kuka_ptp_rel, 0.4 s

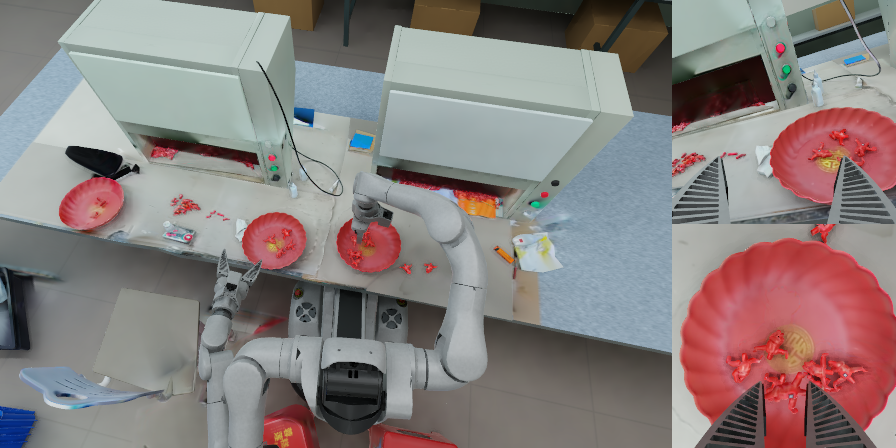R joints 29 -6 -127 -79 -100 57 -38, 510 -20 79, 0 1 -100, -98 18 0, 43. L joints 147 -2 -40 -158 -8 24 -26, 361 391 147, 92 3 -38, -10 -95 -30, 119. Camera -118 33 1321, 48 3 -88, 8 -100 0

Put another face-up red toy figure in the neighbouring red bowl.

R: PTP_REL {A1 -2.73, A2 2.69, A3 9.03, A4 5.54, A5 20.42, A6 11.47, A7 21.88}
R: GRIP(40.2)
